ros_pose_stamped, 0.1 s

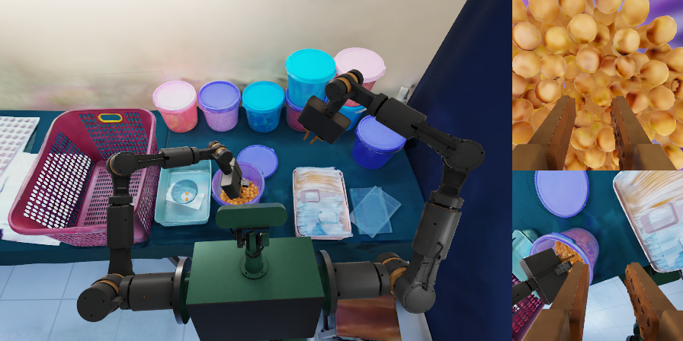R 455 -209 403, 10 25 -96, -57 -78 -26, 20. L 416 44 103, -17 -28 -94, -98 10 15, 19. Camera -149 -7 1153, 54 -2 -84, -5 -100 -1
right_pose: {position: {x: 0.4553, y: -0.2093, z: 0.4028}, orientation: {x: -0.943, y: 0.303, z: -0.008, w: 0.136}}
right_gripper: {position: 0.0195}
left_pose: {position: {x: 0.4163, y: 0.0444, z: 0.1034}, orientation: {x: 0.667, y: -0.725, z: 0.046, w: 0.162}}
left_gripper: {position: 0.0194}

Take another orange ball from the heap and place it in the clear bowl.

right_pose: {position: {x: 0.4536, y: -0.2076, z: 0.3997}, orientation: {x: -0.945, y: 0.300, z: -0.006, w: 0.133}}
right_gripper: {position: 0.0197}
left_pose: {position: {x: 0.4161, y: 0.0437, z: 0.1016}, orientation: {x: 0.668, y: -0.725, z: 0.052, w: 0.161}}
left_gripper: {position: 0.0191}
